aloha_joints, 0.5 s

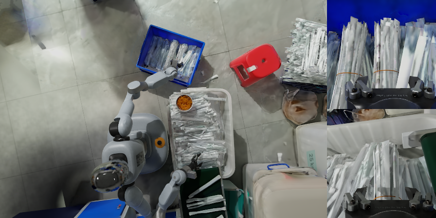R joints -32 38 -21 120 105 -25 61, 521 -138 441, 66 19 -73, 4 -97 -22, 76. L joints 47 -45 -13 -45 -89 18 -38, 461 724 162, 28 50 -82, 89 -45 4, 78. Camera 343 285 2004, -4 0 -100, 99 -14 -4
[0.816, -0.792, -0.224, -0.786, -1.553, 0.312, -0.663, 0.76, -0.552, 0.668, -0.372, 2.089, 1.839, -0.440, 1.058, 0.75]

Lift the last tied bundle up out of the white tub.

[1.129, -0.628, -0.485, -1.375, -1.748, 0.333, -0.950, 0.89, -0.514, 0.707, -0.460, 1.995, 1.793, -0.407, 1.012, 0.23]
